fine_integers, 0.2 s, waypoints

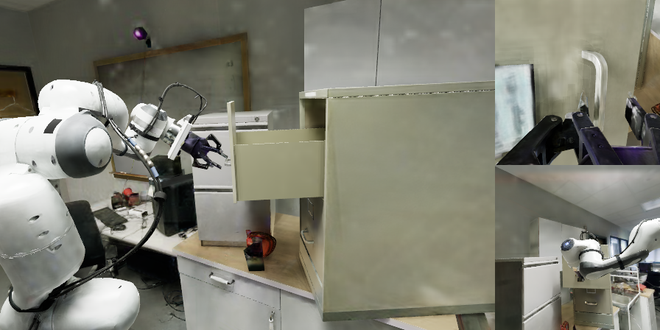R 559 39 535, 46 -69 -56, -31 47 -83, 42. Camera -177 -554 752, 81 53 -24, 54 -84 -5
55871,3936,53545,-7427,24497,-13002,4195

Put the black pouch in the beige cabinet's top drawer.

55517,3702,53495,-7355,24486,-13001,4196
